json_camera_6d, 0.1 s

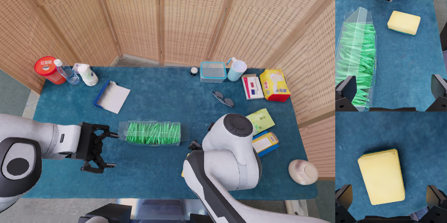R 145 191 682, -6 49 87, 85 48 -21, 85. L -177 131 564, 63 29 72, 0 93 -37, 85. Camera 841, 1 -37 -93
{"right": {"position": [0.145, 0.191, 0.682], "rotation": [0.517, -0.729, 0.450, 0.854, 0.478, -0.206], "gripper": 0.085}, "left": {"position": [-0.177, 0.131, 0.564], "rotation": [0.779, -0.232, -0.583, -0.002, 0.928, -0.372], "gripper": 0.085}}

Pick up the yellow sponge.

{"right": {"position": [0.132, 0.200, 0.724], "rotation": [0.380, -0.780, 0.496, 0.922, 0.360, -0.140], "gripper": 0.085}, "left": {"position": [-0.173, 0.134, 0.565], "rotation": [0.774, -0.230, -0.590, -0.008, 0.928, -0.372], "gripper": 0.085}}
